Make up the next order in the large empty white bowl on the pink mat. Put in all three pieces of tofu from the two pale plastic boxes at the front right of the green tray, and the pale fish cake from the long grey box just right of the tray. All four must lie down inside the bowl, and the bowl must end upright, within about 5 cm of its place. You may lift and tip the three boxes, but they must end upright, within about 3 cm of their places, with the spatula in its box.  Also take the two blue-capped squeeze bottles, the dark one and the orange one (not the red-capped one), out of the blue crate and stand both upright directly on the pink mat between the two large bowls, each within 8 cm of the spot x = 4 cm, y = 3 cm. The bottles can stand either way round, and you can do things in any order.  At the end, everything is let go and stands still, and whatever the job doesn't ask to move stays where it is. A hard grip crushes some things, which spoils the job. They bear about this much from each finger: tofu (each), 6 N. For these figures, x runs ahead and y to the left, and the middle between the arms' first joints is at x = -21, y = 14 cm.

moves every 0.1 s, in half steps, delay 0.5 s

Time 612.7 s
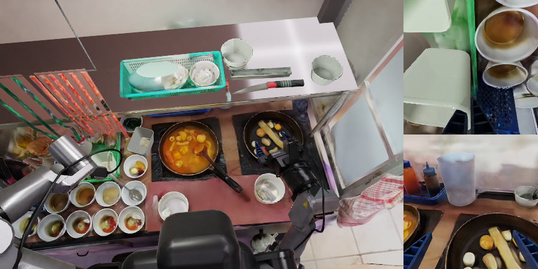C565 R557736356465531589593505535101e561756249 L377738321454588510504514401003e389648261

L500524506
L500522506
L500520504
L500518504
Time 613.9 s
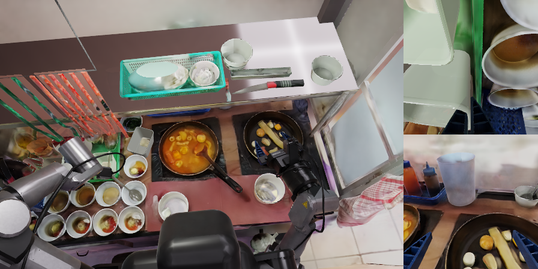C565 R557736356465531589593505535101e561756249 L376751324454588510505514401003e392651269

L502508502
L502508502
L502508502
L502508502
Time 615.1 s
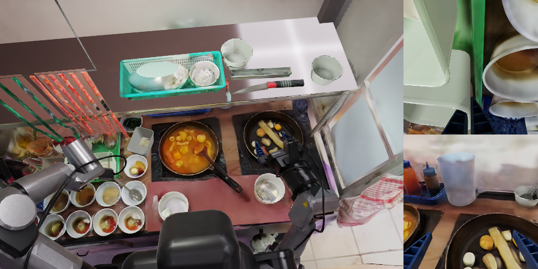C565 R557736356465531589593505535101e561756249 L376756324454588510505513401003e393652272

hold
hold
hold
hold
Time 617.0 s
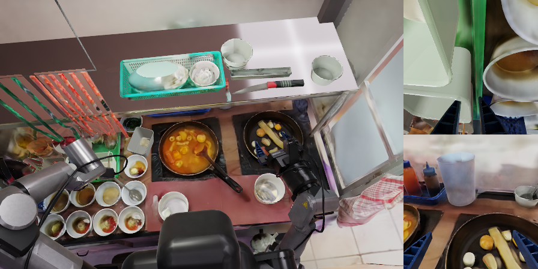C565 R557736356465531589593505535101e561756249 L377755324454588510505514401021e393652272

L512472497
L512472497
L512474497
L512478497
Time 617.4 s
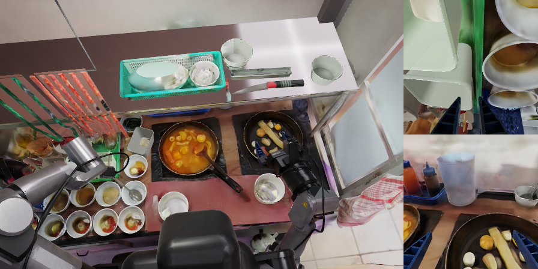C565 R557736356465531589593505535101e561756249 L380750324454588510505514401021e394650270

L506488496
L502496498
hold
hold
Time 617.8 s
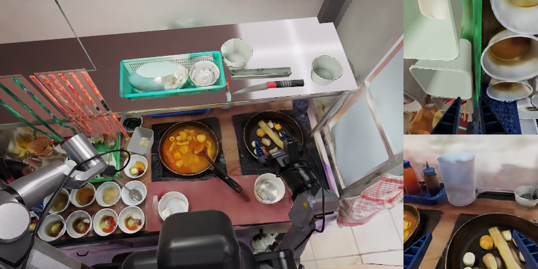C565 R557736356465531589593505535101e561756249 L382744323454588510505514401021e394648268

L502500498500504500500e496500496
L506504502498512500500e494502496
L510506507494522498500e492504495
L515510511492532497500e490506495
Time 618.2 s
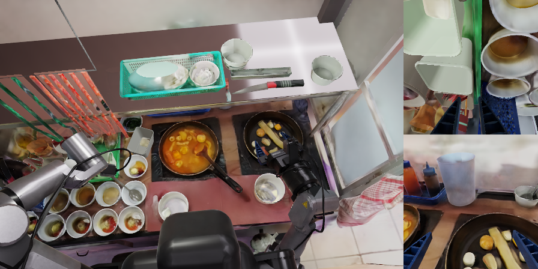C565 R557736356465531589593505535101e561756249 L383742323454588510505514401021e394647267

L519512513490540499500e488508495
L525514514490548499500e486510495
L529514516490554499500e483510491
L531514518490558501500e483512493
L535512519490560503500e483514493
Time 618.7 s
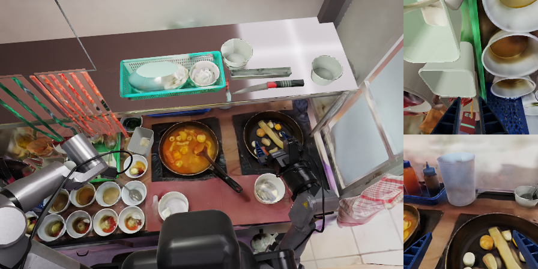C565 R557736356465531589593505535101e561756249 L384742325456589513493511401021e393647266

L539510517492562505500e483514491
L541508519494564506500e483512489
L541506517494562506500e483512489
L539502515495558508500e485512489
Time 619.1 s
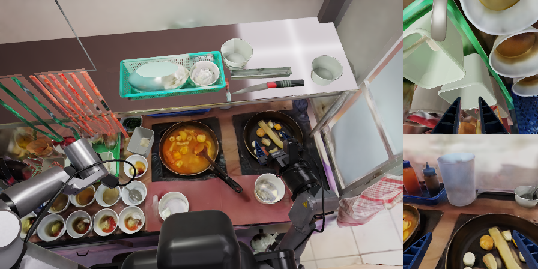C565 R557736356465531589593505535101e561756249 L389745329462590522456503410021e390649264

L537500513499554508500e485510487
L535500511499550508500e487508487
L532498506499544508500e489508489
L526498506502534506500e491508491
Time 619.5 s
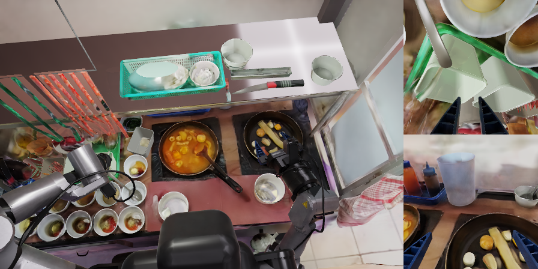C565 R557736356465531589593505535101e561756249 L397746333471590532420496440021e387652263

L520498504502524504500e492506493
L512500501500514502500e494504496
L506500500500506500500e498502498
hold
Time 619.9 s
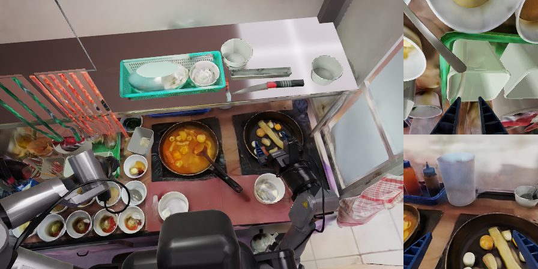C565 R557736356465531589593505535101e561756249 L405746336480589541404489476021e384654261

hold
hold
hold
L498512502500500500525
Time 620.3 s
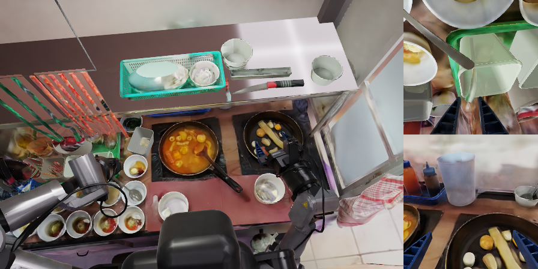C565 R557736356465531589593505535101e561756249 L408745337484588544401486491021e383654260

L495522508500500500525
L495530508498500502513
L495530510
L495528510
L493526510
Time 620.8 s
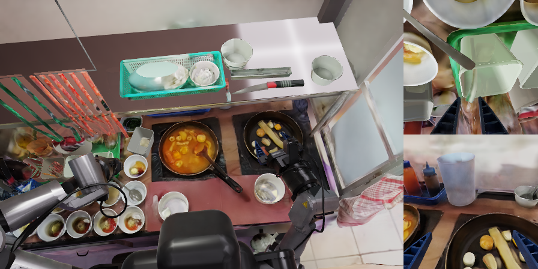C565 R557736356465531589593505535101e561756249 L409746337484588544401487491027e383655260

L495524508500498500500
L496516504
L498514504
L498516506
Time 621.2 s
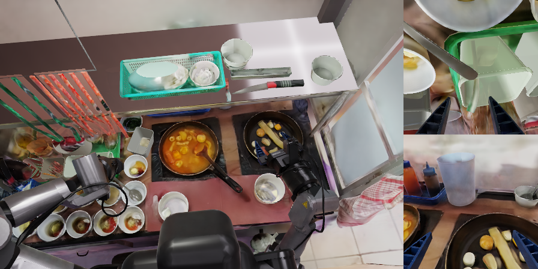C565 R557736356465531589593505535101e561756249 L408751339484588544401486492046e384656263

L496518506
L496516506
L498514506
L498514504
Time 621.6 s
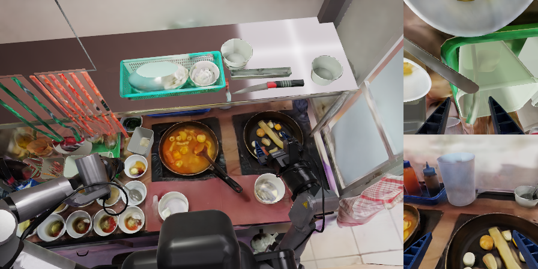C565 R557736356465531589593505535101e561756249 L407754341484588544401486491046e385657266

L498512504
L498512504
L498510504
L498510502
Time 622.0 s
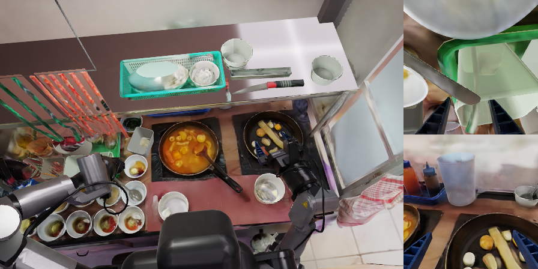C565 R557736356465531589593505535101e561756249 L407757342484588544401486491046e386658268

L498510502
L498508502
L498508504
L498508504
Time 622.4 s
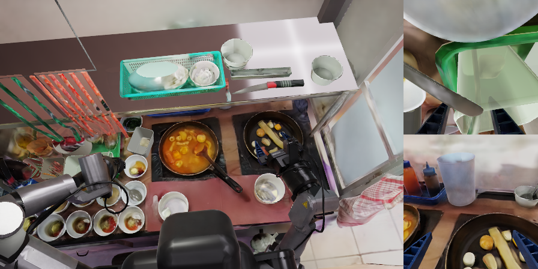C565 R557736356465531589593505535101e561756249 L407759343484588544401486491046e386658269

L498508502
L498508502
L498510502
L498510502
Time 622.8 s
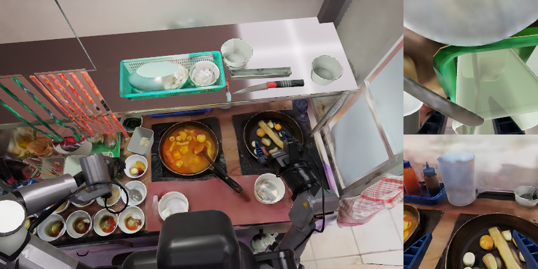C565 R557736356465531589593505535101e561756249 L406761343484588544401486491046e386659270

L498508502
L500510502
L500510500
L498508496
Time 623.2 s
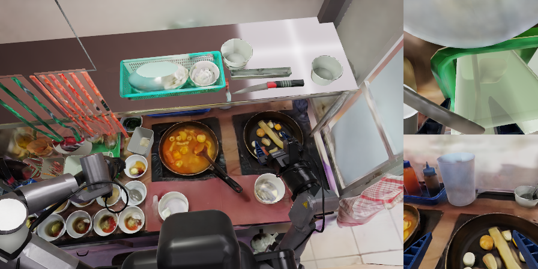C565 R557736356465531589593505535101e561756249 L406762344484588544401486491046e387659271

L498508494
L498508494
L498508494
L498508494
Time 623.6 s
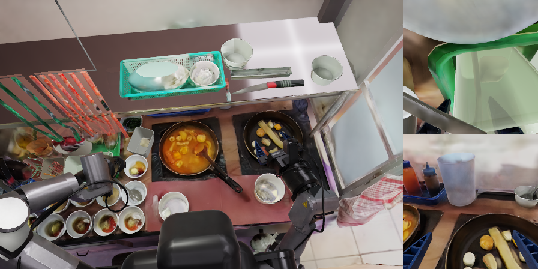C565 R557736356465531589593505535101e561756249 L406762345484588545401486491046e387660271

L498508494
L498508494
L498508494
L498508494
L498508494
L498508494
L498508494
L502508494498498500494
L504508494498498500494
L506508494498500500488
L506508494498500500488
L504508494498500500488
L502506494498500502488
L500506494498500502488
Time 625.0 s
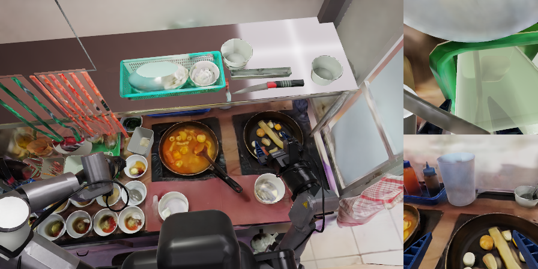C565 R557736356465531589593505535101e561756249 L406762345484588545401486491042e387660272

L500506496498500500488
L500504498498500500490
L500502498500500500492
L498502498500500500494
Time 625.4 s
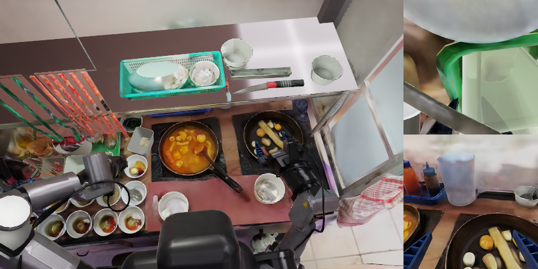C565 R557736356465531589593505535101e561756249 L408763345484588545401487491025e388660272

L500502498500500500494
L498502498500500500495
L498502498498500500495
L500490498498498500504
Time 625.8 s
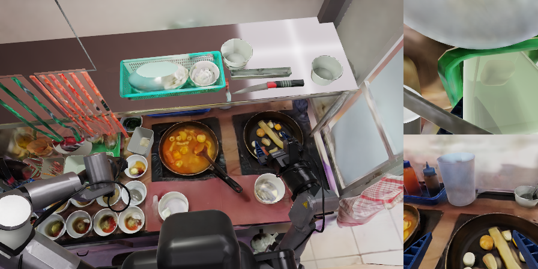C565 R557736356465531589593505535101e561756249 L408763345484588544401486491010e388660273

L500478498
L502468502
L504464502
L504464502
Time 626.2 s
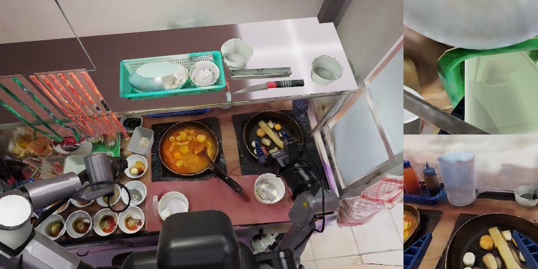C565 R557736356465531589593505535101e561756249 L408763345484588544401486491009e388660272

L504464504
L504464504
L506472504
L506472502
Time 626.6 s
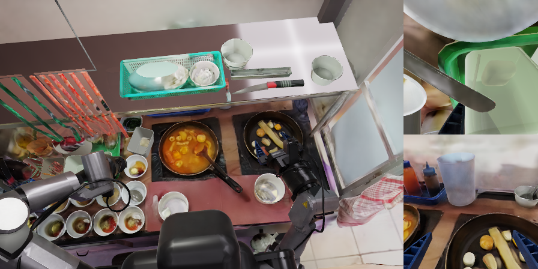C565 R557736356465531589593505535101e561756249 L407760343483589543402486490008e388658271

L506468498
L508464501
L508464501
L508466499
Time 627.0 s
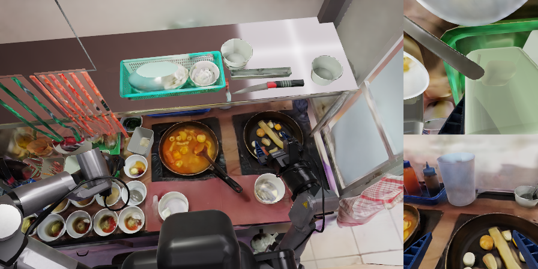C565 R557736356465531589593505535101e561756249 L407754343483589543402486490008e387656268

L508466499
L508464499
L506470500
L506472500
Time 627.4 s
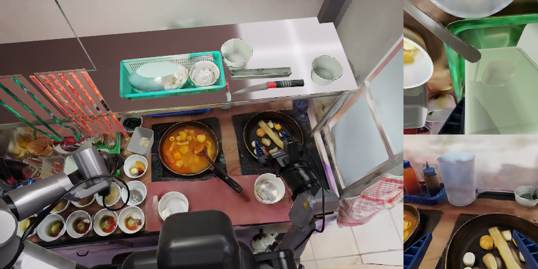C565 R557736356465531589593505535101e561756249 L408749342483589542402486490008e386655265

L508472497
L510468495
L511466493
L510466495
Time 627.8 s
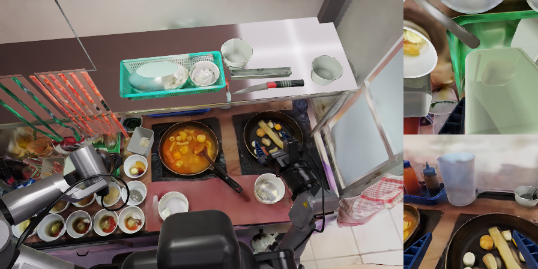C565 R557736356465531589593505535101e561756249 L409743341483589543402486490008e385653262

L510468495
L510468495
L508472497
L506484500
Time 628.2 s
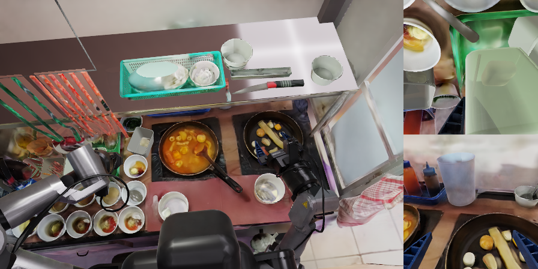C565 R557736356465531589593505535101e561756249 L410738339483589542402486490008e385652260

L504492502
L502494504
L502494504
L502494504
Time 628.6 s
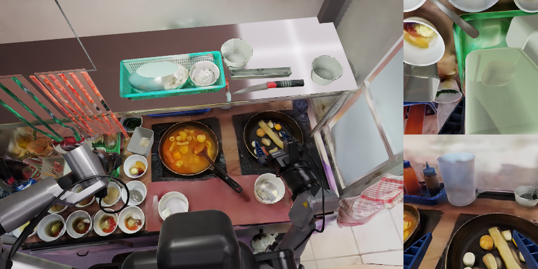C565 R557736356465531589593505535101e561756249 L411733337483589543402486490008e385651258

L502494504
L502496502
hold
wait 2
L504500498e500500500
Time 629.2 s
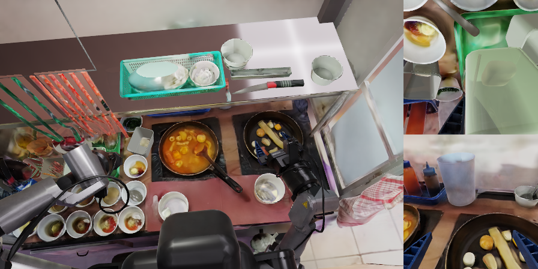C565 R557736356465531589593505535101e561756249 L412732337483589543401486490008e384651257

L521506492494502496500e502498504
L542514479487504489500e507496511
L560520471481506485500e513494517
L579520462477506480500e516494521
L596518453474508476500e520494528
L608512446472510474500e524494530
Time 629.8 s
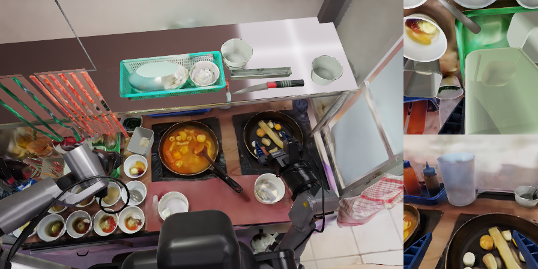C565 R557736356465531589593505535101e561756249 L413732337484589543401487491008e385651257

L617506441470508472500e526494532
L623500437468510469500e527496534
L623492435468510469500e526498532
L617482435470508470500e524500530
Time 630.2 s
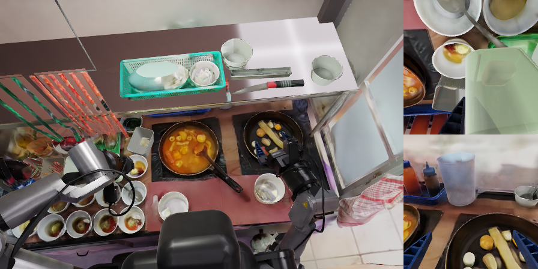C565 R557736356465531589593505535101e561756249 L427735329498595530400499496008e387650261

L609476438474508472500e522502526
L594474445476508474500e520502524
L580476452480506478500e518502521
L557480466485504485500e513502517
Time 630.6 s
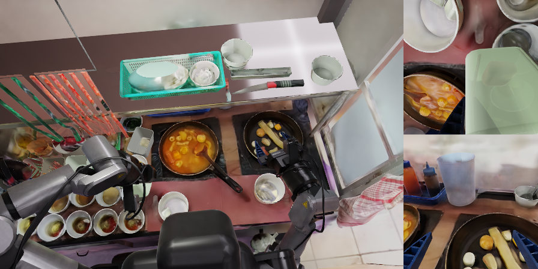C565 R557736356465531589593505535101e561756249 L452735316521598507402521500008e392649267

L534488478491502491500e509502511
L513498493e504502506
L502502498
hold
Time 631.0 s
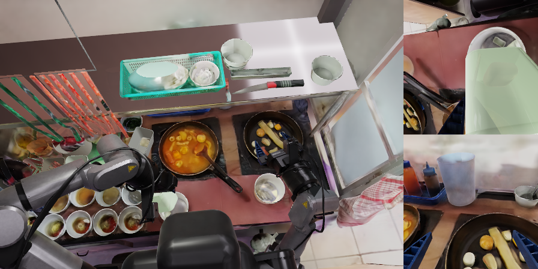C565 R557736356465531589593505535101e561756249 L474730304540591487409541499008e396649272

hold
hold
hold
L509510493490494493500
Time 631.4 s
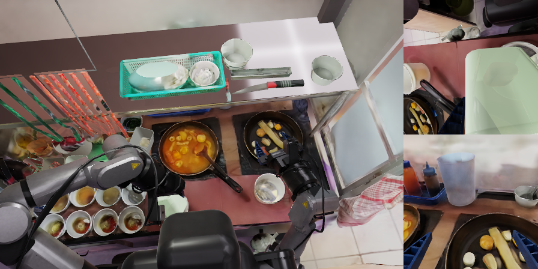C565 R557736356465531589593505535101e561756249 L480727300545587482411546498008e398649273

L517516489483488487500
L517518489483488485500
L515520489481486483500
L517522489479484480500
L511516491485488487500
L509514493485488483500
L510516495480482476500
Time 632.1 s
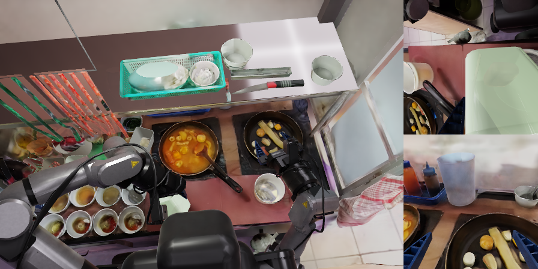C565 R557736356465531589593505535101e561756249 L483729299552583478414551490008e396652275

L506520494476480474500
L506516494478480472500
L502514498480480472500
L498514502480480472500
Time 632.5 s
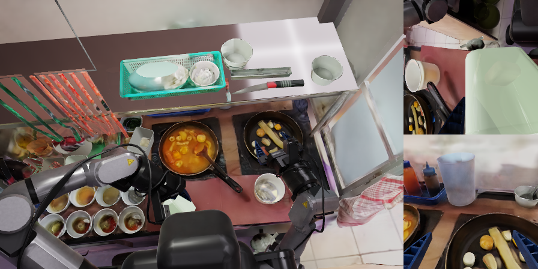C565 R557736356465531589593505535101e561756249 L486733297564573475423559475008e393658276

L491510507482480471500
L487508511482480471500
L489506509489486483500
L489504507493490487500
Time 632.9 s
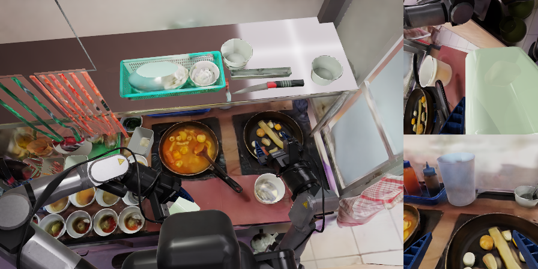C565 R557736356465531589593505535101e561756249 L488736297580555475440567457008e386668276

L489496511493488483500
L485500511491488483500
L489502507493490487500
L489502507495492490500
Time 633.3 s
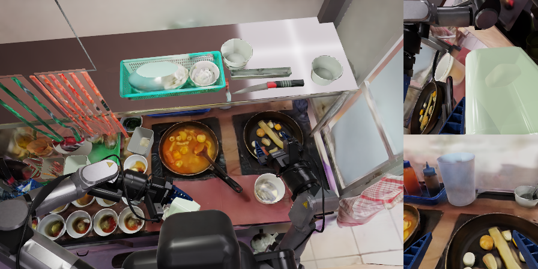C565 R557736356465531589593505535101e561756249 L487737298592535481460571442008e380679273

L489498507495492488500
L489498507495492488500
L490500505497492490500
L492500505497494492500
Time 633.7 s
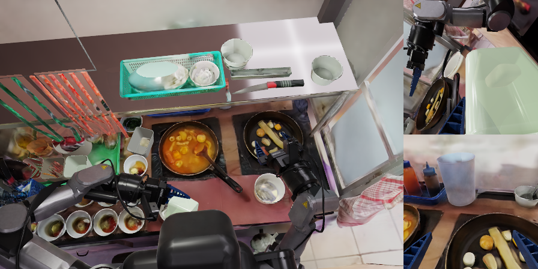C565 R557736356465531589593505535101e561756249 L485737300596524486473572436008e378684270

L492500505497494492500
L496500504498496494500
L496500502498496494500
L496496502498496494500
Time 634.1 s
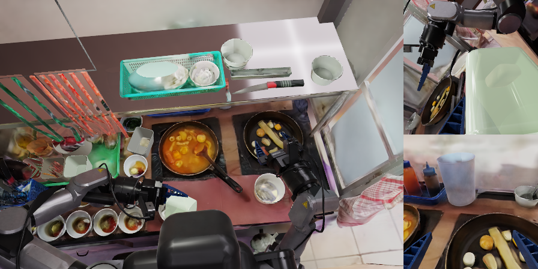C565 R557736356465531589593505535101e561756249 L483737301598515490482571432008e376688268

L494498502496496494500
L494498504497496492500
L492498503499494492500
L494498502499496492500
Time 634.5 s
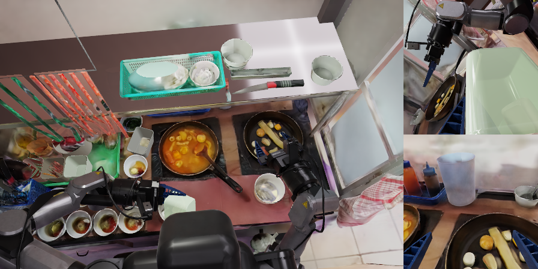C565 R557736356465531589593505535101e561756249 L482737302599510494489571430008e375690267

L494498502497496492500
L494498504497494492500
L496498502498496494500
hold
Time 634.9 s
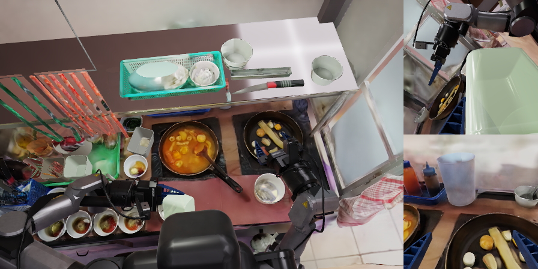C565 R557736356465531589593505535101e561756249 L481736303600504497495570429008e375692266

hold
hold
hold
L510504495503508512500
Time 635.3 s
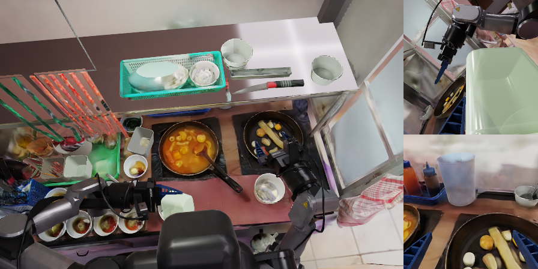C565 R557736356465531589593505535101e561756249 L480736303600499500501569428008e374694265

L521508490508516527500
L517500491507512519500
L515500491509512519500
L517506485510518529500
L521498486514520531500
L521498484516520531500
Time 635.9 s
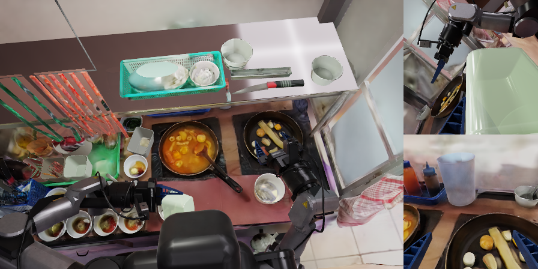C565 R557736356465531589593505535101e561756249 L481737303600505497495570428008e375692266

L519496481518522529500
L515492485518522529500
L509490489518520529500
L505488492520520530500
